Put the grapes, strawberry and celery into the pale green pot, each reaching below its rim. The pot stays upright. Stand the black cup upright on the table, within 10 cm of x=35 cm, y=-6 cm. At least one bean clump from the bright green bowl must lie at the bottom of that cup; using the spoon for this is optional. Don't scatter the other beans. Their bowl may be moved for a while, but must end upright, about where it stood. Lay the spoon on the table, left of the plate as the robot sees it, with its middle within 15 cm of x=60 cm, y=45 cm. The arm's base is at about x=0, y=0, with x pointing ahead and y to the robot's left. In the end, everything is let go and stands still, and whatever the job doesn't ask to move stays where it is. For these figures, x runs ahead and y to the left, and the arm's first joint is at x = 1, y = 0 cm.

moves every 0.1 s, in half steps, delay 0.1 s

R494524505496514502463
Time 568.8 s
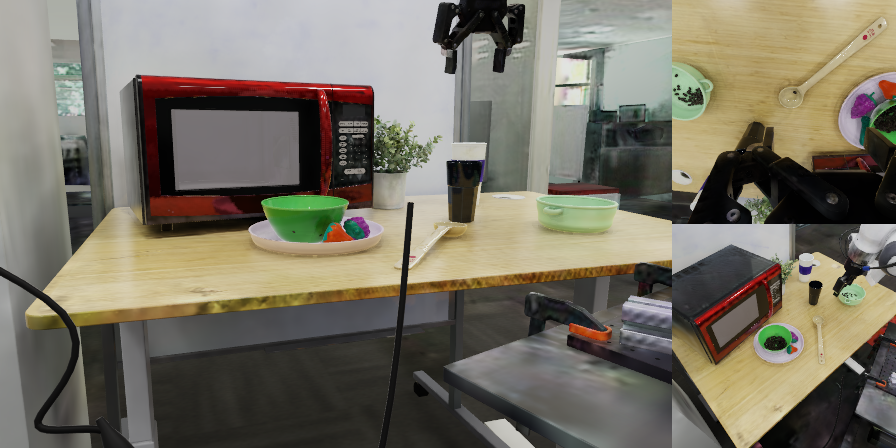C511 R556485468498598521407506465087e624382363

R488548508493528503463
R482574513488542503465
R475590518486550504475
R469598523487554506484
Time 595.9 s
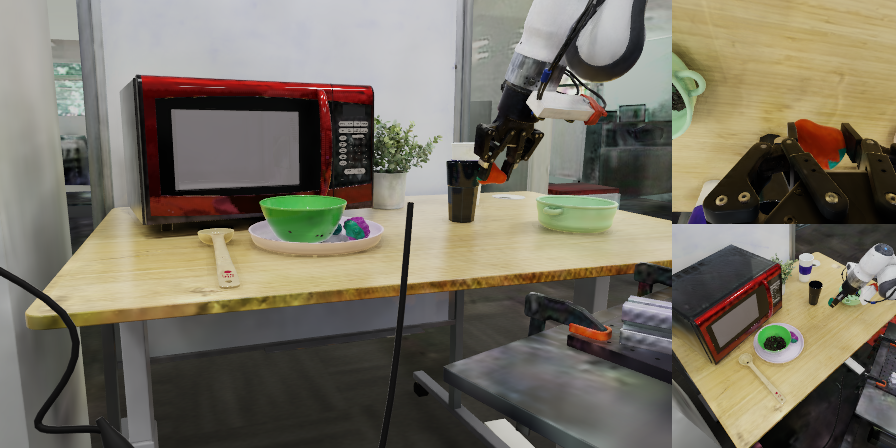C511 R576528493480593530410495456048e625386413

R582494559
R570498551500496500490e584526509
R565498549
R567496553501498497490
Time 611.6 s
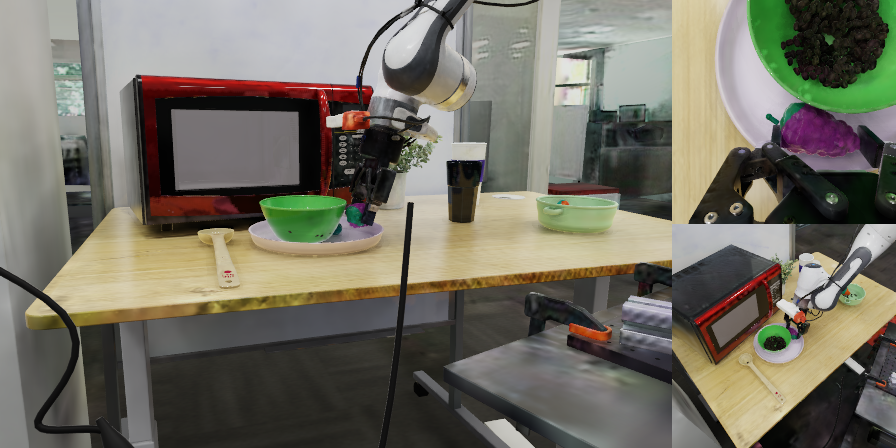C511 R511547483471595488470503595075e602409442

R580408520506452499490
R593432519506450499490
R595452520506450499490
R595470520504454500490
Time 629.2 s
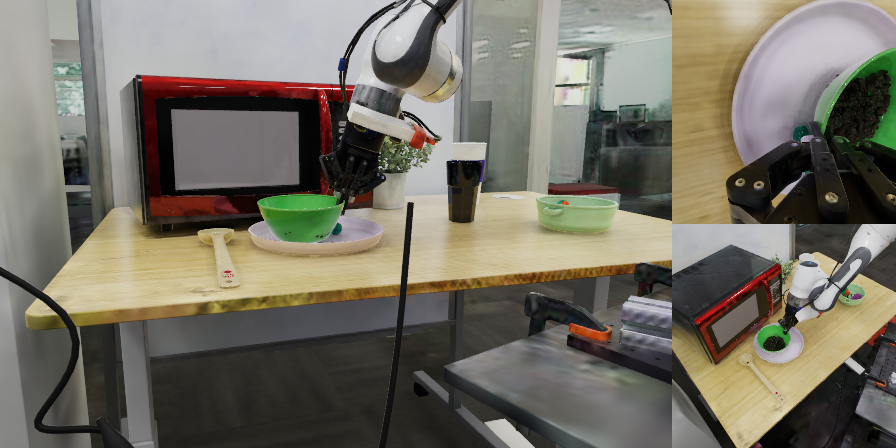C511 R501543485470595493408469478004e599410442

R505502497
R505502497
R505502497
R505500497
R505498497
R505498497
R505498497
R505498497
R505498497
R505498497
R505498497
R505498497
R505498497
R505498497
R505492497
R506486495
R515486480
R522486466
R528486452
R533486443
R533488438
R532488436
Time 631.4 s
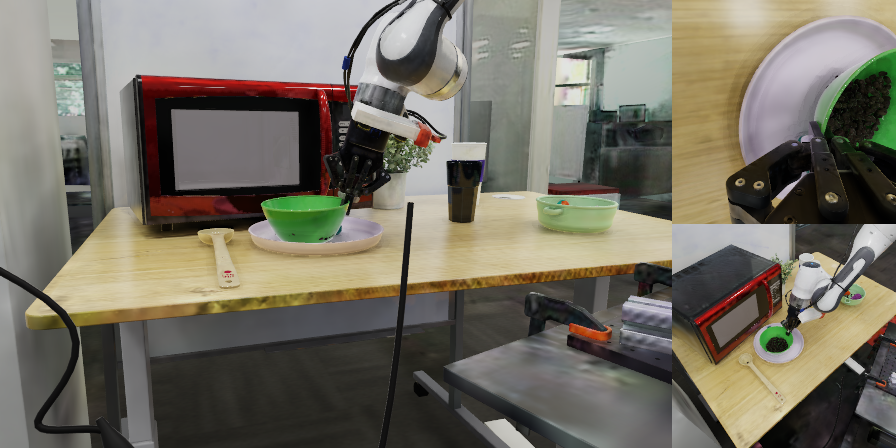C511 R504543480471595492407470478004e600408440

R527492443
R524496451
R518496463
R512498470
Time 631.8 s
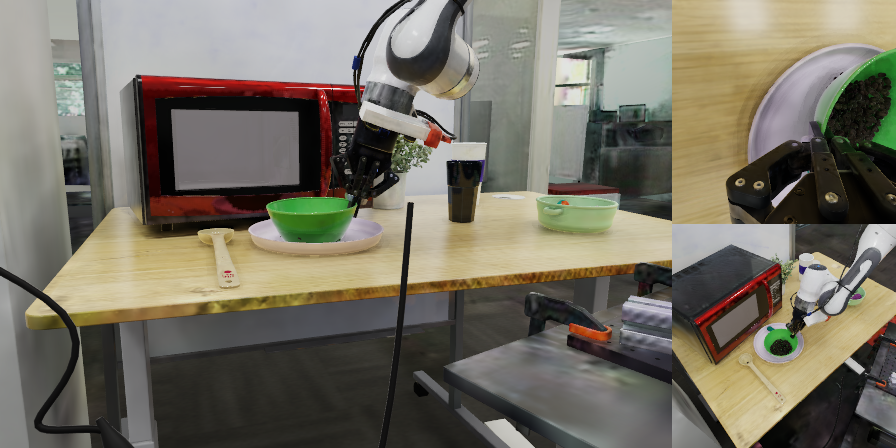C511 R507543475471595493407470478004e601405438

R511500475
R510500478
R510500478499498503540
R508500479499498503540
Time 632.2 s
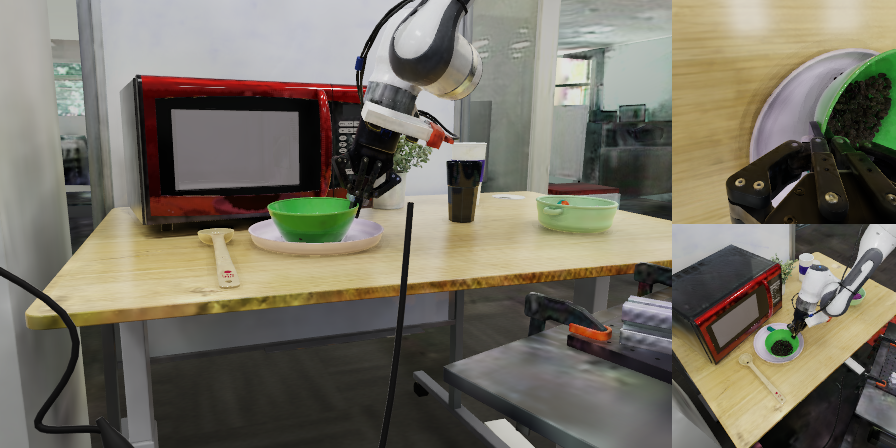C511 R507543474471595493407470478004e601404438

R508500479499498503540
R504496485502498504537
R497488495503500505529
R494484501503500505520
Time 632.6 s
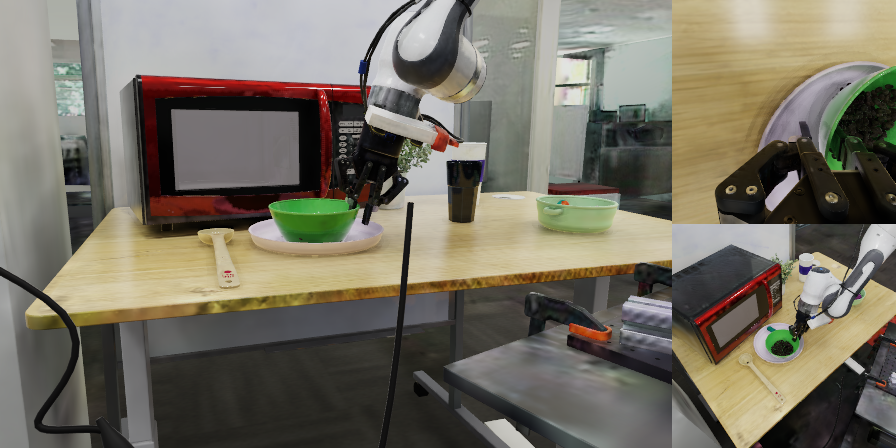C511 R509545471472596491407471479029e601404438

R495484503503500505511
R496488502
R498492501
hold
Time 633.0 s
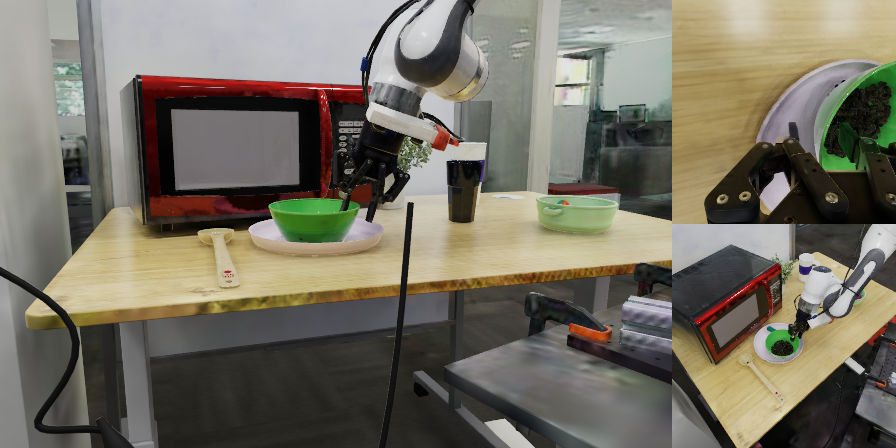C511 R508543472470595493408469478045e602404437

hold
hold
hold
hold
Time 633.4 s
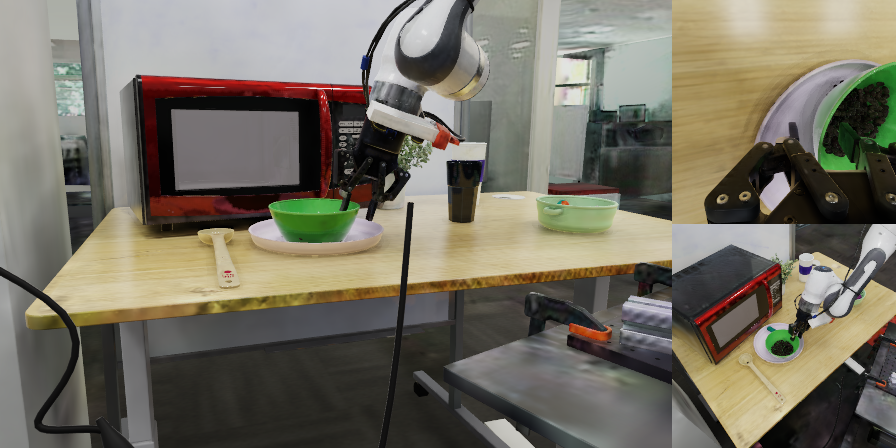C511 R508542471469595493408469478045e602403437

hold
R505482502
R511464504
R517446508503496496500
R526436508504492494500
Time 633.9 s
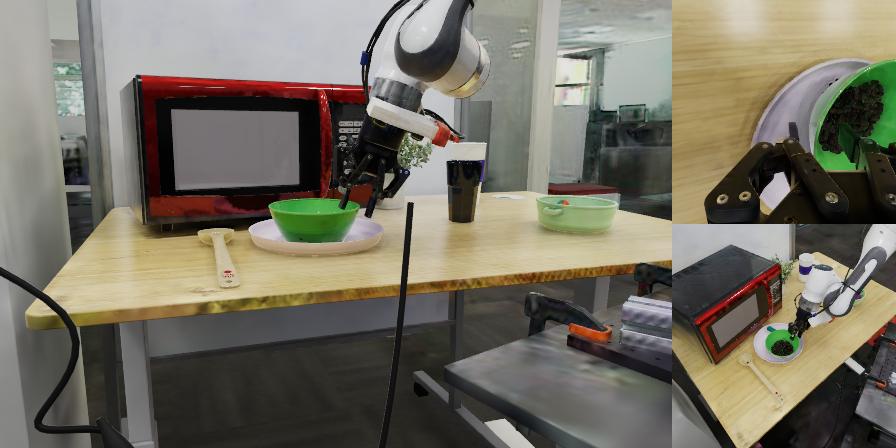C511 R508540472468594493408467478045e603402436

R514448531509484491500
R499462551515478489500
R482482570516474488500
R465496587516474488500
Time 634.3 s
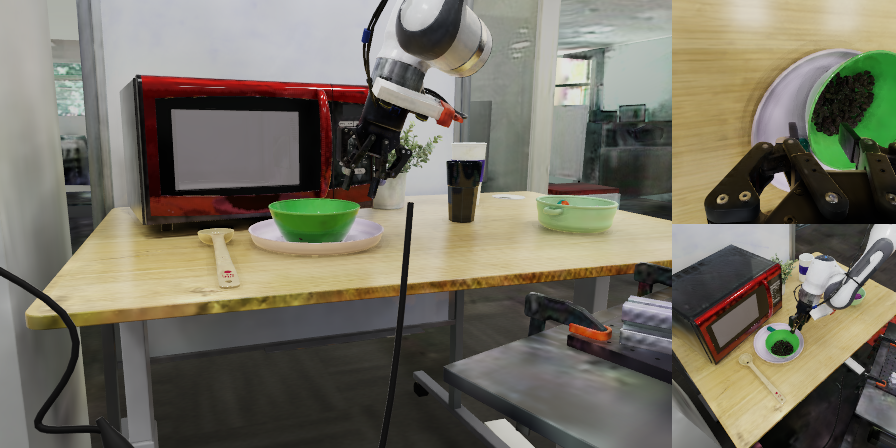C511 R509532476470595496409470470045e605399432

R459508592515474489500
R456518586513476490500
R458526577509480491500
R464534565506484493500
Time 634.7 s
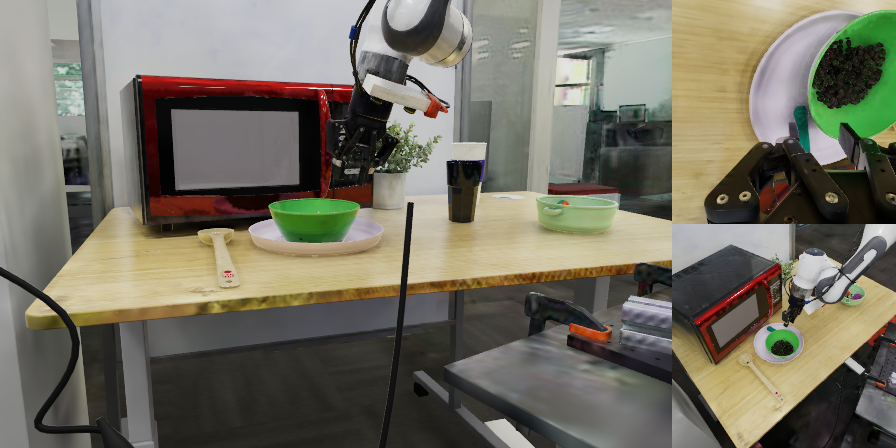C511 R505530487474597501413477457045e602400434

R471536556504488494500
R476536549502492495500
R479534541502494495500
R484532536499496494500
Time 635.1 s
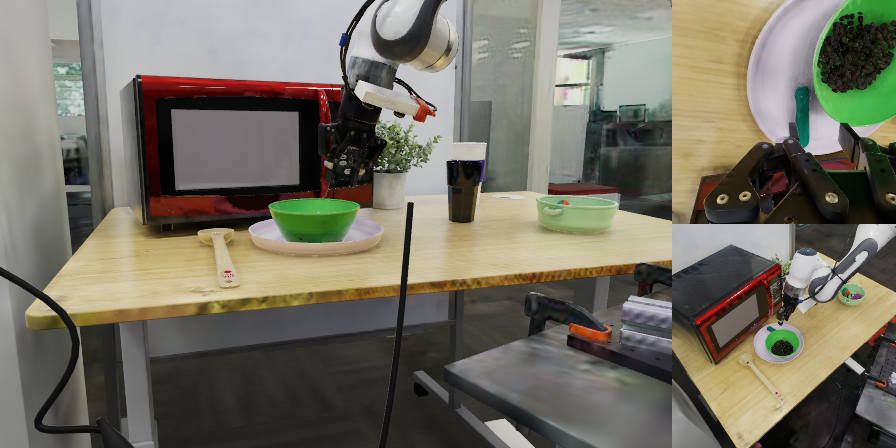C511 R501531493474597502415479452045e600405438

R486532531499496494500
R486532531499498494500
R489530527499498494500
R492530526499498494500
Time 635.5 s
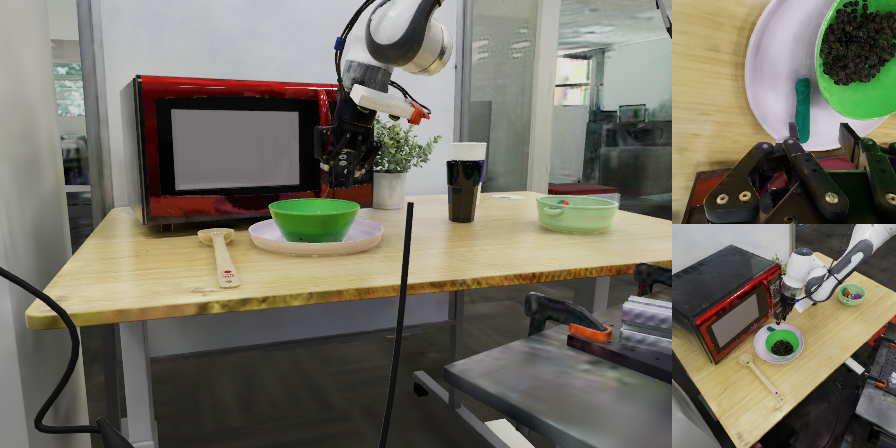C511 R499532495474597502415479452045e599407440

R493530523499498494500
R497528521500498496500e479524512
R498528519502498495500
R497526517
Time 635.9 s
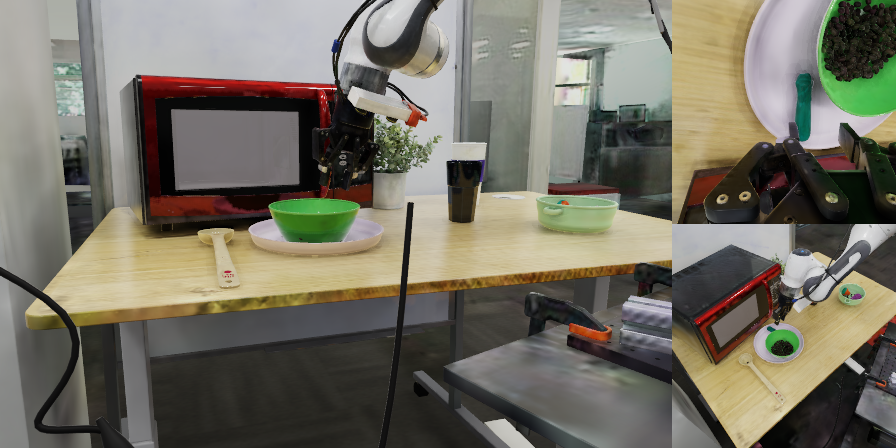C511 R499533497475597502415479451045e598408441

R495522513
R494518511
R497518512
R496518511
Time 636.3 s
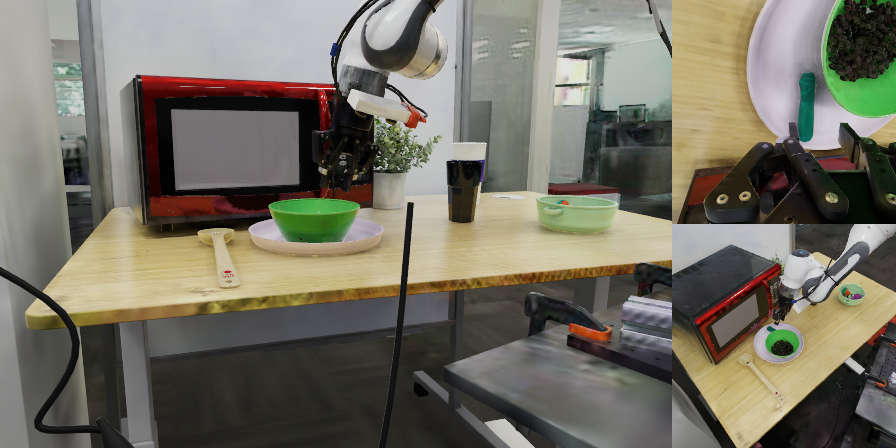C511 R499534497476597503415480451045e597409441

R496514506
R497510504
R498504501
hold
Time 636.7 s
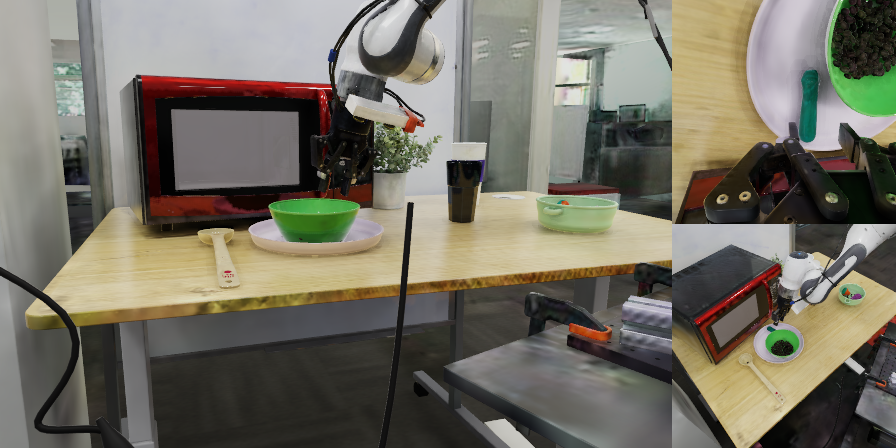C511 R498536499476597502415480451045e595410441

hold
R504496498
R504498498
R504498498
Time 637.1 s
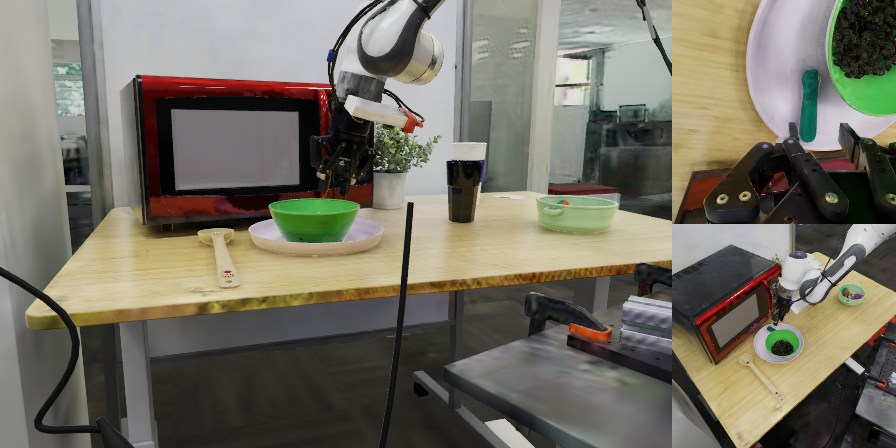C511 R498537499476597502415480451045e595411442

R504498498
R504498498
R502498499
R502498499
R502498499
R502498499
R502498499
R502498499
R502498499
R502498499
R496510502503502505500
R492524506507502510495
R487538510511502515500
R484550512513504518500
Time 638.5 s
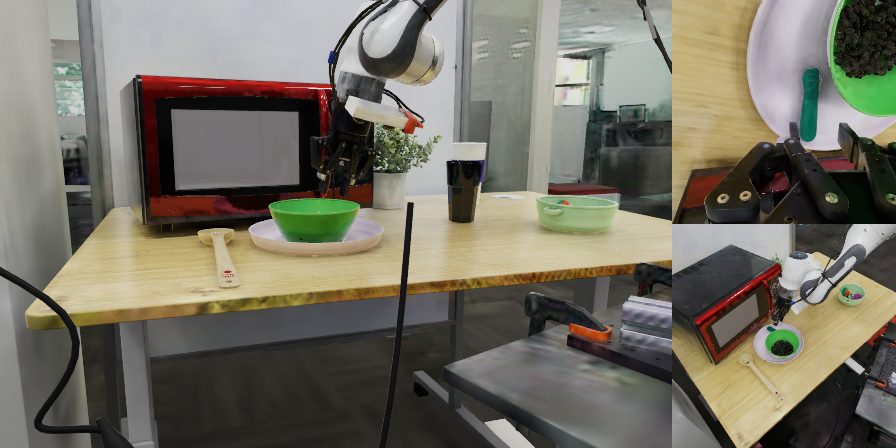C511 R498537499475597504416481450042e595411442

R482554508509504515500
R480552505505504511500
R478546504502504508500
R477540507501504506500
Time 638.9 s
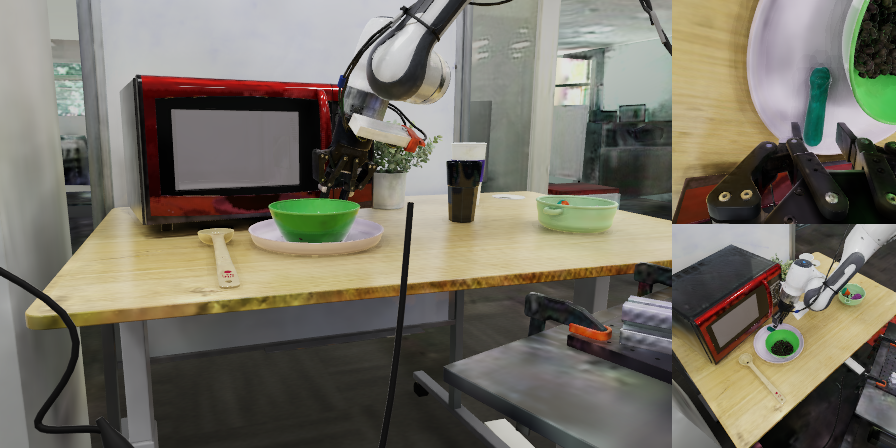C511 R497543500471595508417479449040e594414444

R474538510501504506500
R475540512501504506500
R475540512501504506500
R475540514501504506500
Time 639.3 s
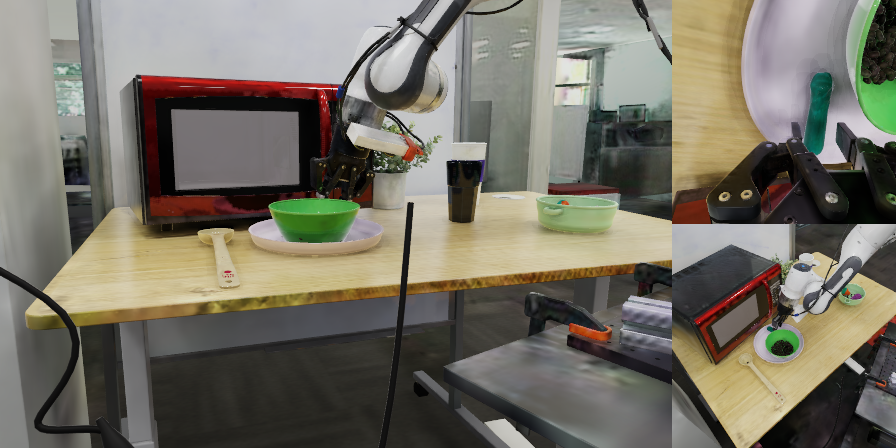C511 R496547500471595507417479448040e592416445

R477536513503504505500
R479528512503504505500
R481524511503504505500
R481520511501504506500
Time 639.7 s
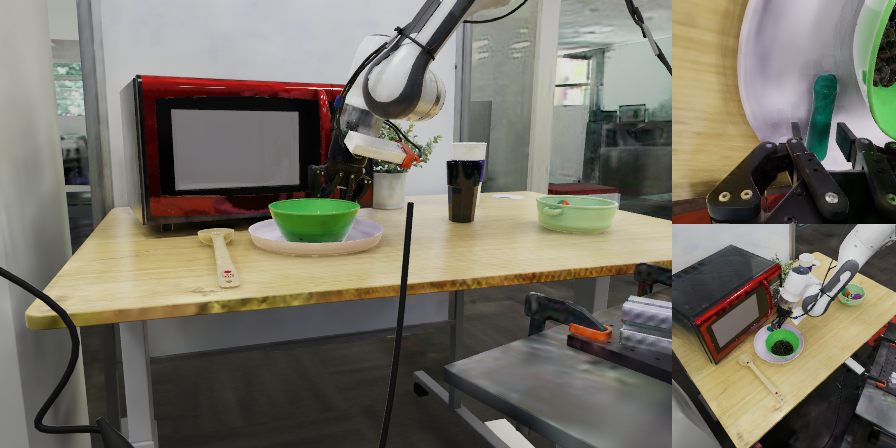C511 R495550500471595507417479448040e591419446

R483518510501504506500
R485516509501506506500
R484516508501504506500
R485516507501504506460
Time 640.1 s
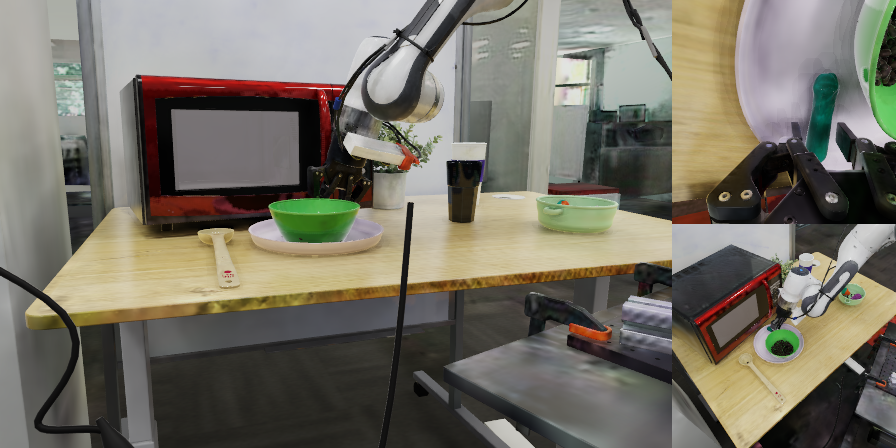C511 R495550500471595507417479448040e590419446

R485516507503504505460
R488514508502504504461
R491512504502502504471
R495508503501502502478
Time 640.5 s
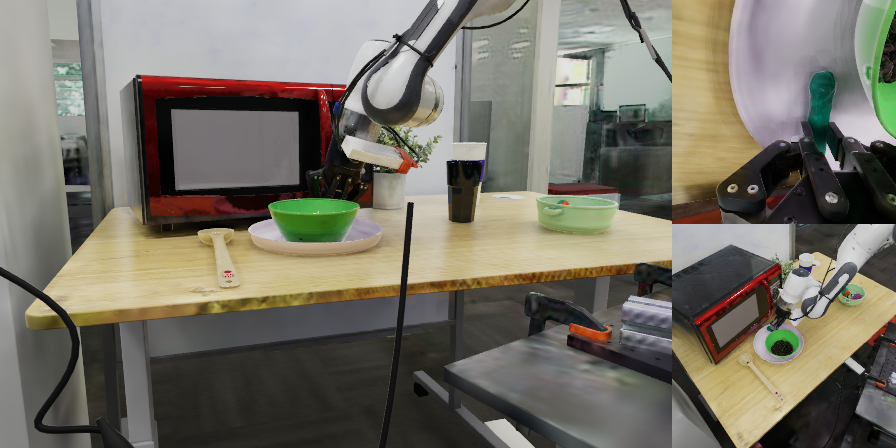C511 R493551501469595509417477449021e590421446

R498510501500502500479
R500508500500500500479
R501508502
R501508502
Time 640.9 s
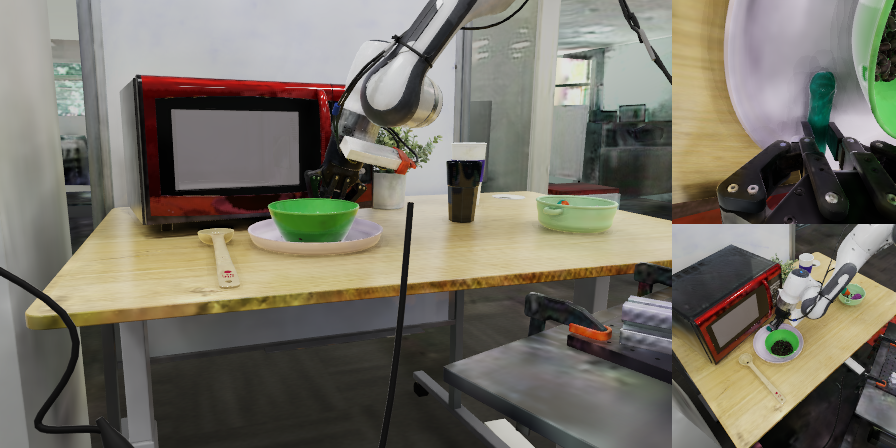C511 R493551501469594509417477450021e589421446

R503508501
R503508501
R500500500
R500492500
R500494500
R500494500
R500494500
R500494500
R500494500
R500494500
R500494500
R502494499
R501494497
R501496497
R503496496
R503498496
R505498496
R505498497
R505498497
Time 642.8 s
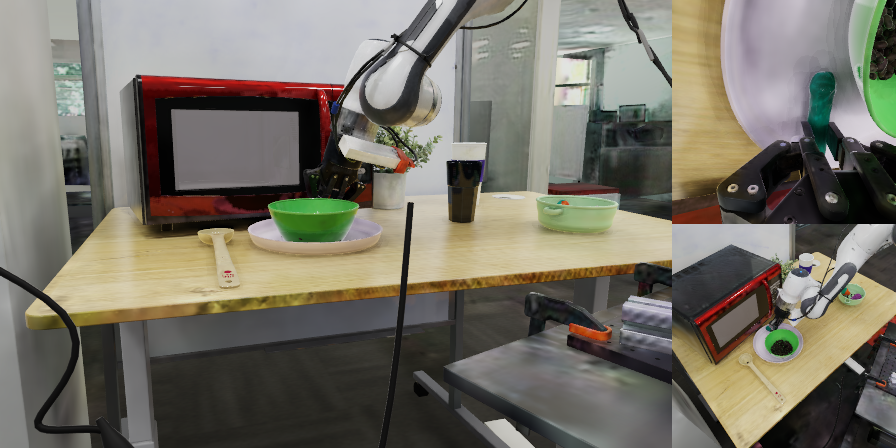C511 R492551501468594509417477449021e589421446

R504498498
R504498498
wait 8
R519488493
R534480488
